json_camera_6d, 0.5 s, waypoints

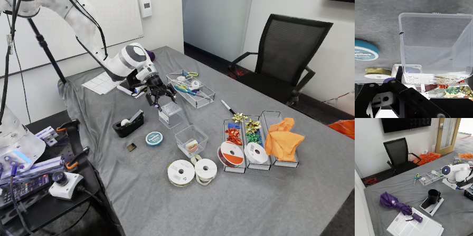R -42 -51 877, 50 86 -4, 79 -44 42, 84. Camera 620, -6 -74 -67
{"arm": {"position": [-0.042, -0.051, 0.877], "rotation": [-0.344, 0.239, 0.908, 0.793, -0.444, 0.418], "gripper": 0.084}}

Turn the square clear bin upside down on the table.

{"arm": {"position": [-0.042, -0.051, 0.877], "rotation": [-0.342, 0.236, 0.909, 0.792, -0.449, 0.415], "gripper": 0.088}}
